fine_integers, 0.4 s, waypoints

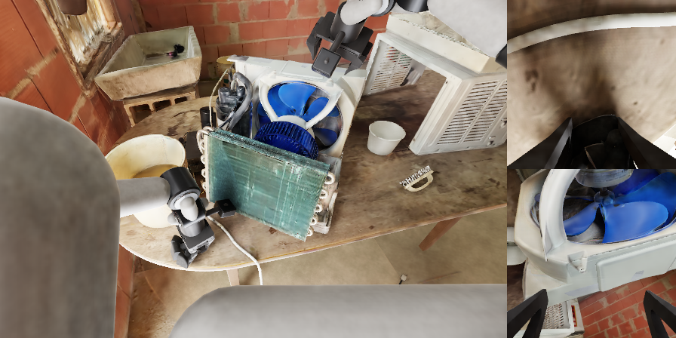R 655 -117 367, 48 3 -88, 43 86 26, 80. L 383 214 12, 2 -1 -100, -83 -56 -1, 36. Base. Camera 60 59 612, 70 2 -71, 0 -100 -2
65489,-11652,36684,6891,25665,2112,8036,38297,21377,1211,27723,-14770,379,3590,0,0,0

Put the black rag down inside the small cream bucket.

65489,-11652,36681,6893,25668,2097,8123,37410,22503,15289,27229,-15074,1338,0,3,3,-2
